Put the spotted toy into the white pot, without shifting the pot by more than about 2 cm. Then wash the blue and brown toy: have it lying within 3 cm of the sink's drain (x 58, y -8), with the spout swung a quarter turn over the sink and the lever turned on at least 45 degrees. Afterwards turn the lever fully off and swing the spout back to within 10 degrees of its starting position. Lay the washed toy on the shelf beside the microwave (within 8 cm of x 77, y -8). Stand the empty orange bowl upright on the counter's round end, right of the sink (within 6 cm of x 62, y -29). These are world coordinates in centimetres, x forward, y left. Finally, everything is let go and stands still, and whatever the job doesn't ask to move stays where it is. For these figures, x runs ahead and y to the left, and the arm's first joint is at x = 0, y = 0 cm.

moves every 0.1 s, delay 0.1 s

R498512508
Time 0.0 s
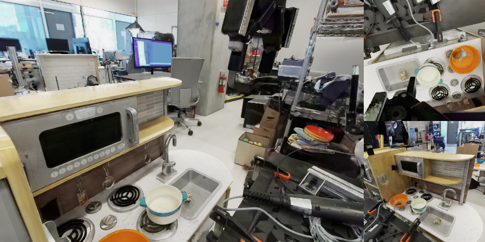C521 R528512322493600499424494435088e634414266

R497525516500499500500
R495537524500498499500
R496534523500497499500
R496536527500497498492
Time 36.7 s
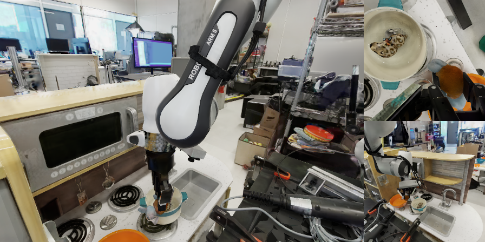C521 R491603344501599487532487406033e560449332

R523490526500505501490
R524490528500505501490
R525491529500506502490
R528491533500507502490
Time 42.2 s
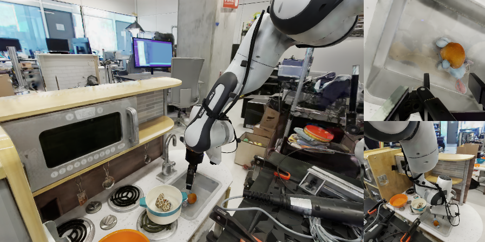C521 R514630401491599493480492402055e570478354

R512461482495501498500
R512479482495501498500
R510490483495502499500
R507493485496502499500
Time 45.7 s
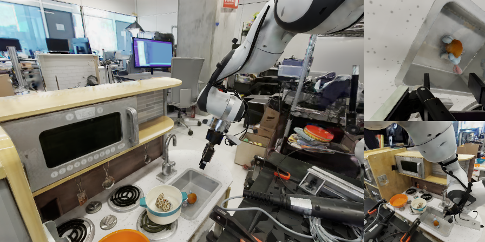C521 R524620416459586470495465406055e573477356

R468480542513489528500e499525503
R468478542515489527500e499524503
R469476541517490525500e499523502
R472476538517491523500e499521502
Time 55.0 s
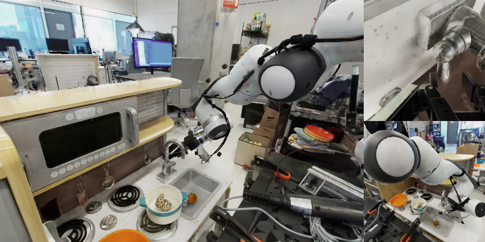C521 R485622432417555491461432438039e568508352

R497511498498499498461
R499510498498499498461
R498509498498499498464
R498509497497498498473
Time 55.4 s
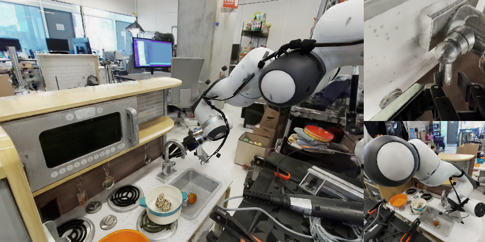C521 R484623432417555492461432438024e568510352

R497507496497498499480
R497506496498498500480
R497506496498498500480
R497504496
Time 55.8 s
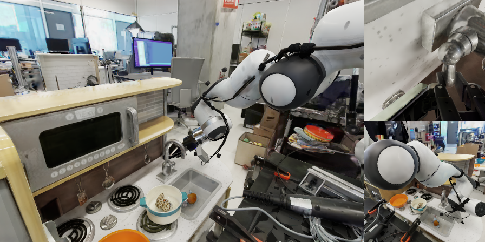C521 R484624432418556490460432439020e569512352

R497504496
R497504496
R498504496
R499499495506494500490
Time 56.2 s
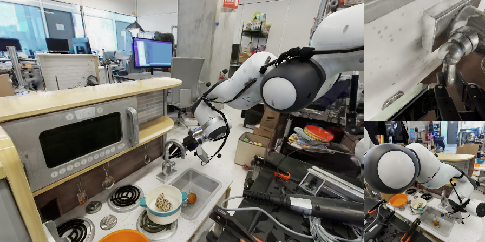C521 R484624432418556489461431439020e570513352

R500494494512489501490
R502490493517484502490
R505486492520481503490e500477507
R507482490521479504490e500471508
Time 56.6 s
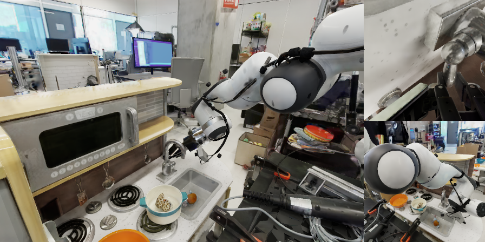C521 R484624432418556489467436430020e570513352

R510480489522479504490
R513480487522479505490
R515480486522479505490
R516482486520481505490
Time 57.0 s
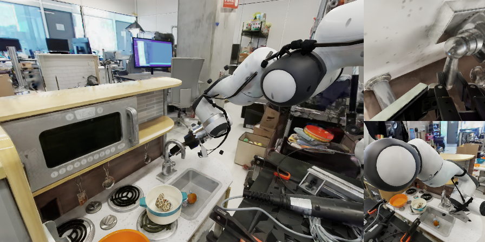C521 R486620431418555485485453413020e570510353

R517484485517483504490
R517486485515484504490
R516487486512487503490
R514489487508490502490
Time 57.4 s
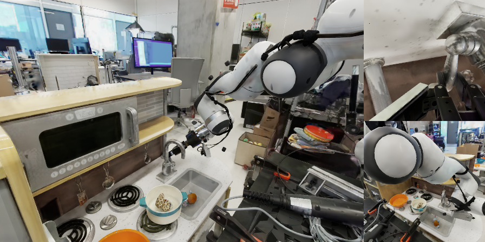C521 R487618430418555482498466406020e570506354

R513491489505493501490
R512492489503495501490
R511493490502495500490
R511493490502496500490
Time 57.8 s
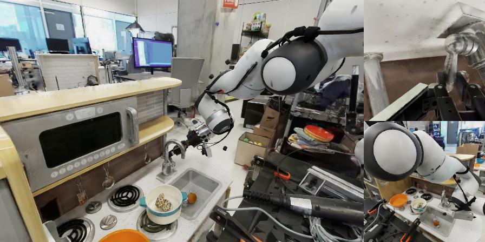C521 R488617429418555482501469405020e570504355

R510494490501497500490
R509495491
R507496493
R505498494497501500490
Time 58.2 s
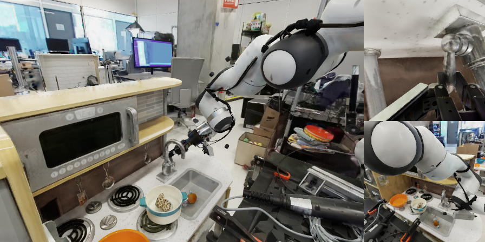C521 R490616428419555480504472404019e570502355

R502500496497501501490
R501500497497502501490
R500501497497502501490
R500501497497502500490
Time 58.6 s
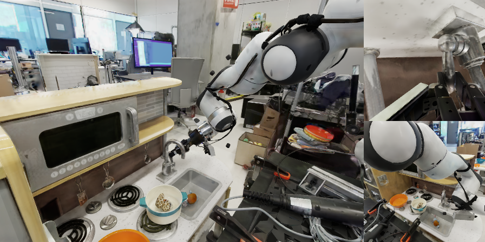C521 R490615427419555480505473404020e570500355

R500501497496502500490
R500501497496502500490
R500501497496502500490
R500501497496502500490
R500501497496502500490
R500501497496502500490
R500501497496502500490
R496503500491507499490
R492505502485512497490
R489508505480516496490
R486510506477519496490
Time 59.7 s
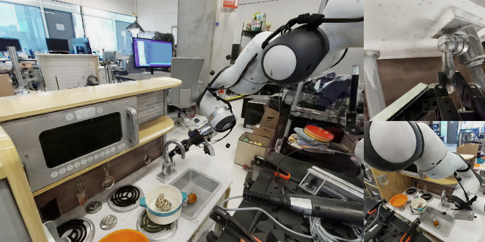C521 R490616428419556481501469405020e570500355

R485513507476520496490
R483517508476521496490
R482520508476522496490
R482523508476522496490
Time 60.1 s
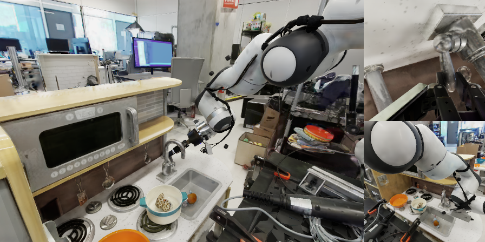C521 R489616429419556483483450415022e570502355

R482526507477523496490
R483529506477523497490
R484530505479521497490
R486530503482519498490
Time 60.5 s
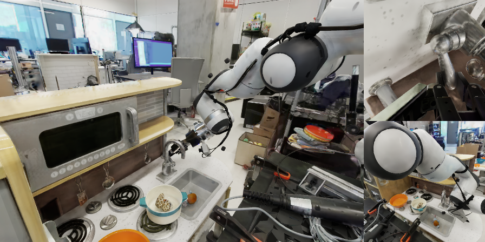C521 R487619431419557486468436430023e570505354

R487529502486516498490
R489527501489513499490
R490526500492511499490
R491525499493509499490
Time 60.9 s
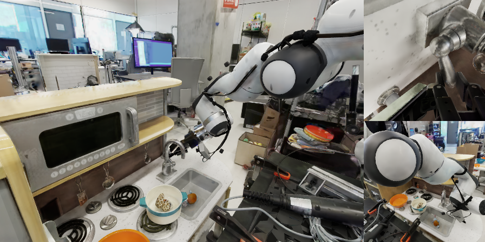C521 R486620432418556487462431438023e570508354

R491524499494508499515
R491523498495507500515
R491523498496507500515
R492521500497506500509
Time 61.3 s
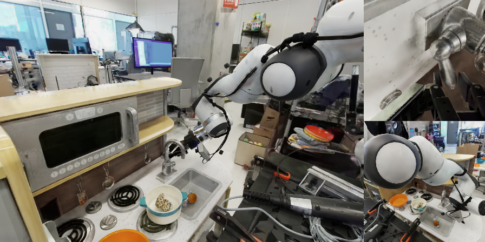C521 R485622431418556487460429442037e570510353

R493516503499505499500
R493509506501503500500
R493502508
R493496509
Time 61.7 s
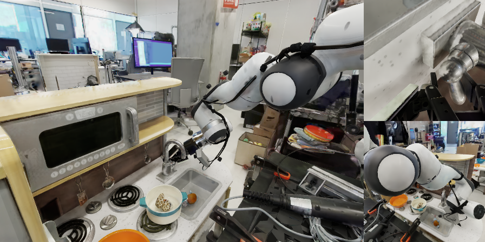C521 R485628429418557489457427447038e570514352

R495492508
R497493506
R499495503
R512489501502498500500
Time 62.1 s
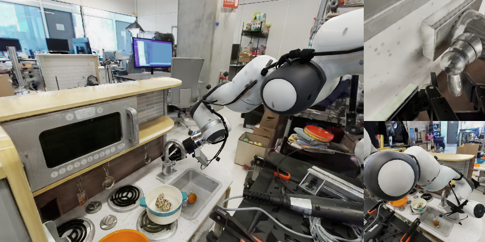C521 R483626432418556491457428445038e571515352

R524482500504496500500
R536475498508493501500
R545467495511490502500e508432520
R542469493509491502500e509435518
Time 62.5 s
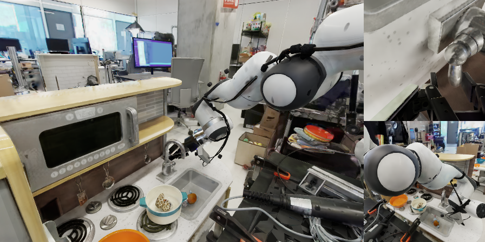C521 R489624435419557492459433438038e571510354

R545469486510490503500
R543470476512487503500
R539473471513486503500
R540471467514485503500
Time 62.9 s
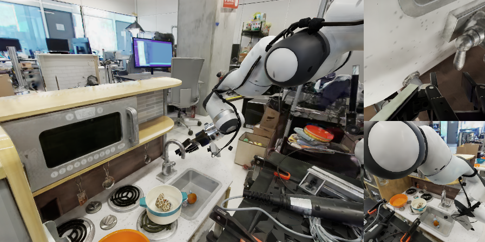C521 R501619438419558494463440429038e574500357

R541469466515485504500
R538469467514486504500
R532470461516484503500
R526471456518483502500
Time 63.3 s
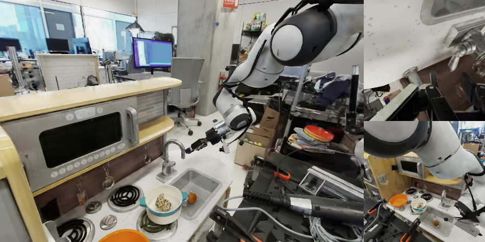C521 R513615435419558494473454416038e577489359

R516474447521481501508
R509476442522480500508
R504478441521481500511
R501480444520484500500
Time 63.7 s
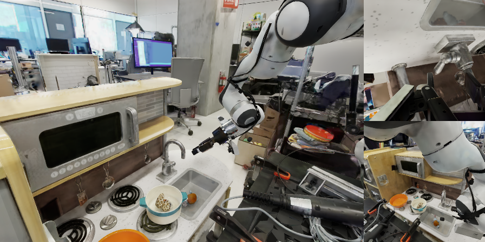C521 R518611427420559493488473405046e577479358

R500482449517487500500
R500484458512490500500
R501485462510492500500
R501485466509492501500
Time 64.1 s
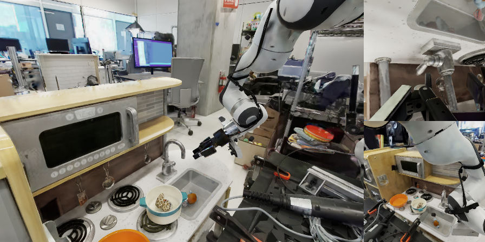C521 R518610420421561494497486401050e575473356

R501485467509493501500
R500486468508493501500
R500486468508493501500
R499486468508493500500
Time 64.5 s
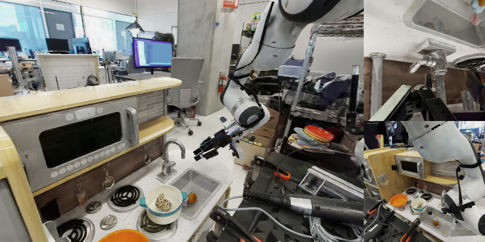C521 R518609416421562494502493400050e574470355

R499486469507494500500
R499487472505495500500
R499487475503496501500
R499488477502497501500
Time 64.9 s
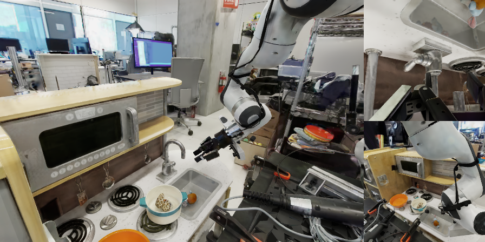C521 R518609414422563495505498400050e574468354

R499488478502497501500e500482493
R499489479502497501500
R500490480
R502493482
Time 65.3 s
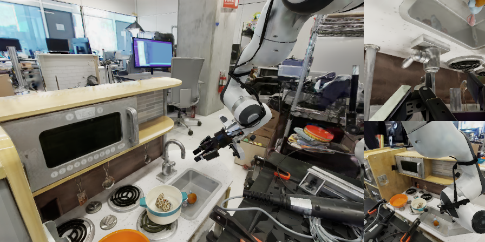C521 R517607413422562495507501400050e574466353

R504498485
R505502489
R504504495
R502504499
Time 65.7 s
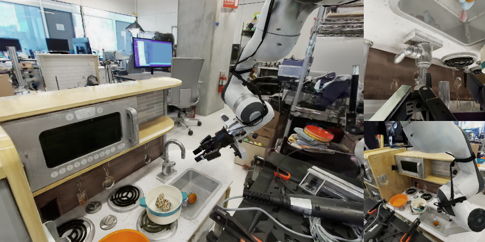C521 R518605409422562494508500400050e574463352

R500503502
R499502503
R499502504
R499502504
R499502503
R499502503
R499502503
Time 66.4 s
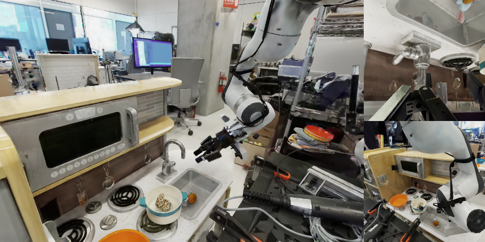C521 R518605408422562494508500400050e574463352

R500503502
R500503502
R501504501
R501503501
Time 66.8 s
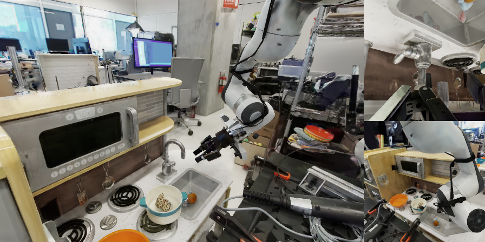C521 R518605409422562494508500400050e574463352

R501502501
hold
hold
hold
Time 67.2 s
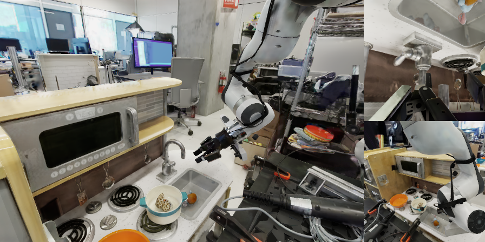C521 R518606409422562494508500400050e574464353

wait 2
R486499499499500500492
R472499499499500500492
R462499498499500500494
R457501496
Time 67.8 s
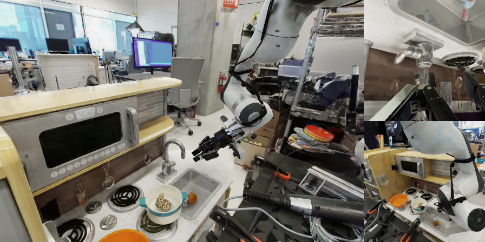C521 R515605409421561494508500400042e573464352

R463504496
R471505497
R482505499501501499484
R491504501501501499484
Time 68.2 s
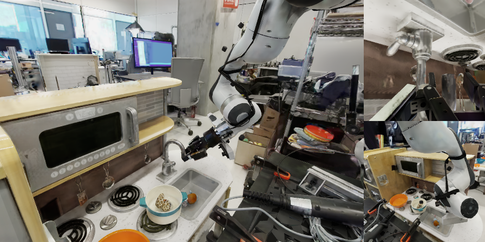C521 R504605408421561493508499400041e569466351

R499503512501500499486
R504503523500498499500e498514503
R504502533500496499500e499520506
R503503537500494499500
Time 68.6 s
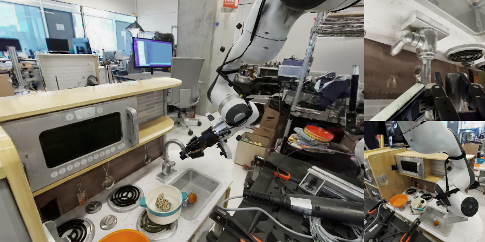C521 R504605413421561494508500400026e568468351

R496503537500493499500
R490504535499493499500
R484505533499493500500
R481506532499493500500
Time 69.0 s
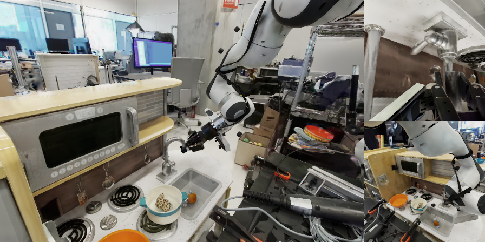C521 R504604422422562491512501401026e569474353

R485506523499494500500
R484506519499494500500
R484506516499495500500
R484505515499495500500
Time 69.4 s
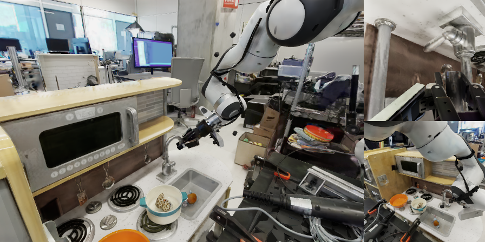C521 R498605430422561487516500401026e569482354

R486504512499496499500
R488503510499496499500
R490503508499496499500
R490502507499496499500
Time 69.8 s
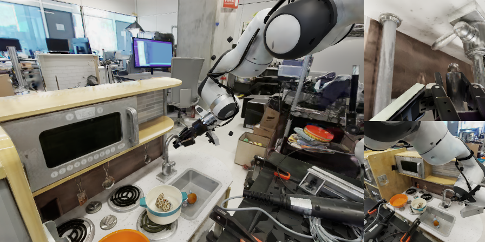C521 R495605433422561486518500402026e569487355

R491502506499496499500
R492502505500496499500
R492502504500496499500
R494502503500497499500
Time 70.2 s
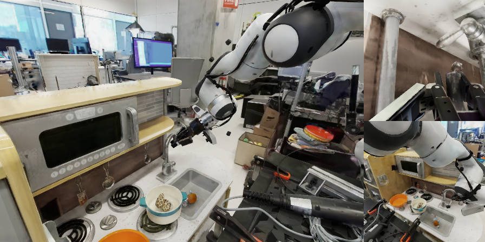C521 R492606434422561485520500402026e569491355

R496502502499497499500
R498501502
R499501501
R500501501500498499518
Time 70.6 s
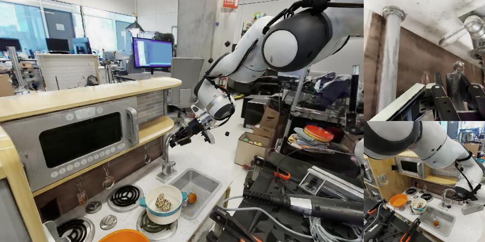C521 R490606435422561484520500402026e569493355

R500501501500498499518
R501501500500498499516
R501501500499498499507
hold
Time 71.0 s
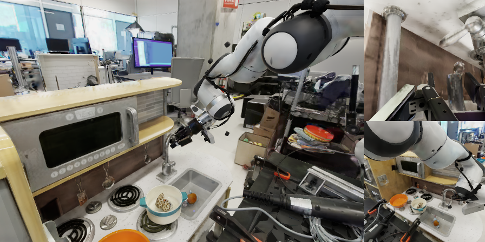C521 R490606435423562483521500402045e569494355

hold
hold
hold
hold
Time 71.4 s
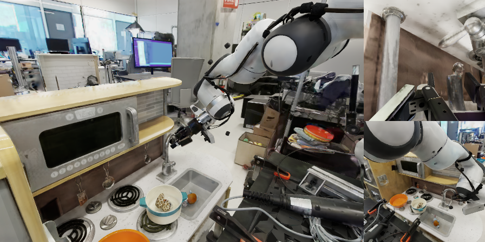C521 R491606435423562482522499403045e569495355

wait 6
R514499503
R529499507
R531499508
R539499509
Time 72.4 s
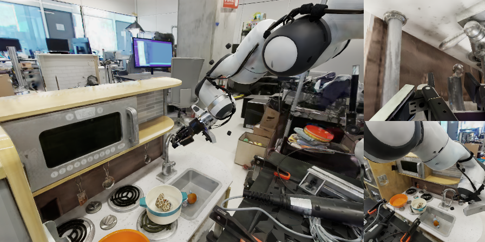C521 R494606436424562482522499402045e570495356

R543498509
R534498505
R525506489503501495514
R516514473503503490514
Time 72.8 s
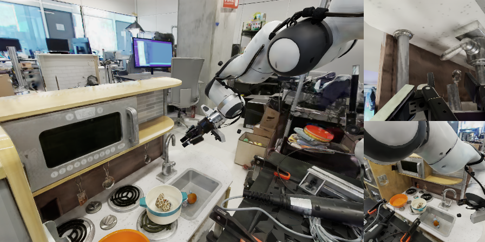C521 R506607441424562482520497402046e574494358

R509517465504503487512
R508518458504504484512
R511516454505505483508
R514513456505506484506
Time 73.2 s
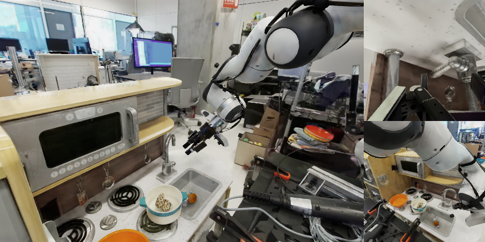C521 R508615433431571485518496402064e570490356

R518511454505506484500
R521509452505506484500
R522508453504506484500
R523507451504507484500
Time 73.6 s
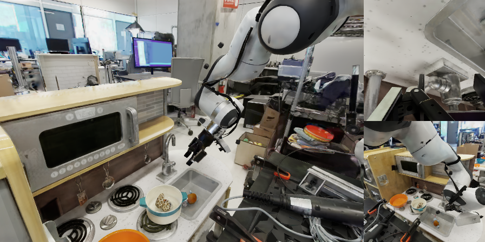C521 R510621422442581489512496401067e561483349

R523507450504507484500
R523506451504507484500
R523507449503507484500
R523506451503508484500
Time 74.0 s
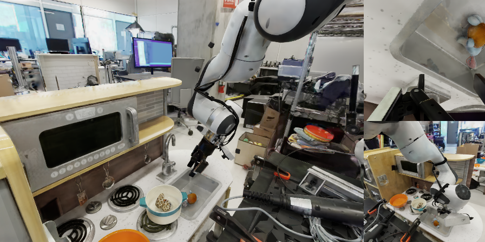C521 R514627410455589494508497400067e554479342

R522504455503507485500
R519501463503506488500
R515503475502505492500
R513504485502504496500
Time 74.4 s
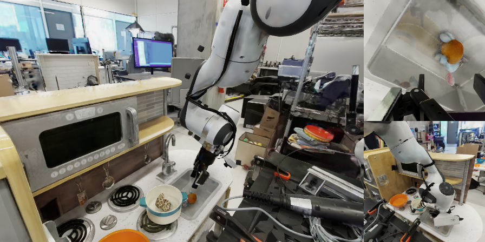C521 R517632398468595497503498400067e548477335

R512506492502504498500
R512508496502503499500
R511510497502502499500
R509512497502501499500
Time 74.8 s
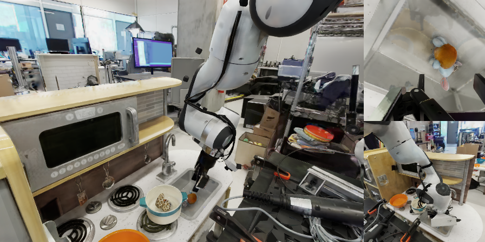C521 R518633396468595498501498400067e547478334

R507512499503501499500
R506512500503501499500
R505511500503501499500
R505508501503500499500
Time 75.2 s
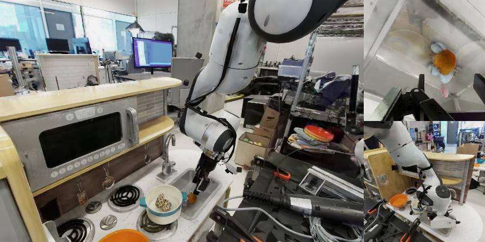C521 R519636396469595497500497400067e547480334

R505506501503501499500
R505503501503501499500
R506502501503501499500
R506501500503501499500
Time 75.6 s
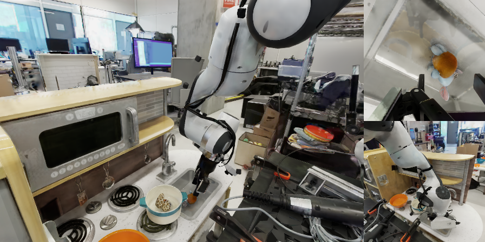C521 R519637396469595497501497400067e547482335

R506501500503501499500
R505501499
R505500498
R504499498
